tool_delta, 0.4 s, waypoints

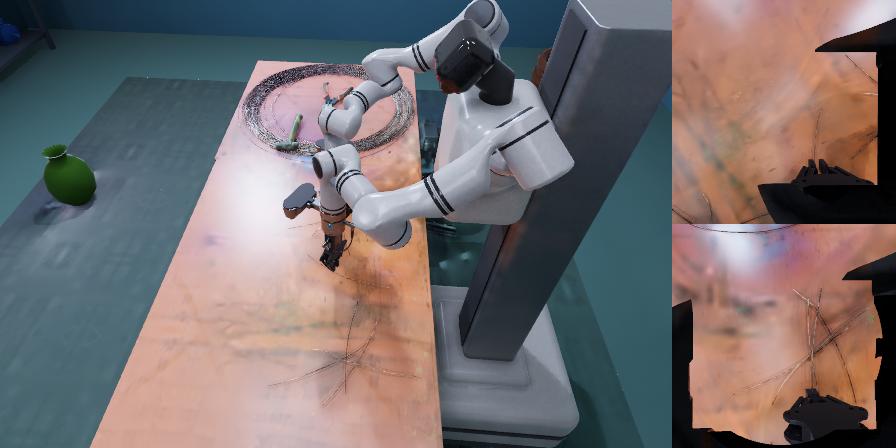R 5 896 885, 0 100 1, 100 0 -8, 2. L -4 891 728, 0 100 1, 54 -1 84, 11. Camera 930, 0 71 70, 100 0 0

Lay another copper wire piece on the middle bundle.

R442532488501500448498 L449416493501499454501
